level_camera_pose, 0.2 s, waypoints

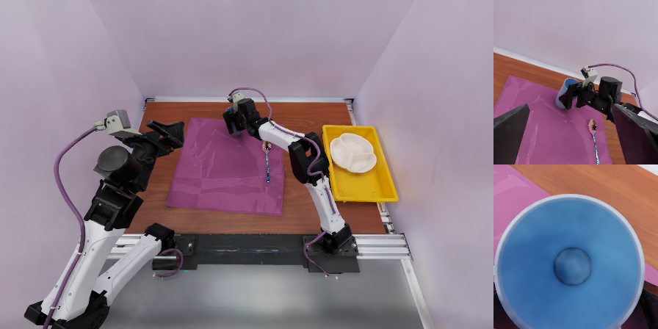R -49 778 652, -45 54 71, 85 1 53, 78. L -223 471 374, 8 -1 100, 87 -49 -8, 87. Camera 853, 0 88 48, 100 0 0
R488695413455554571585501553078 L444618344508499600587451492087

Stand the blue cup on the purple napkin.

R485695413451552570582500557037
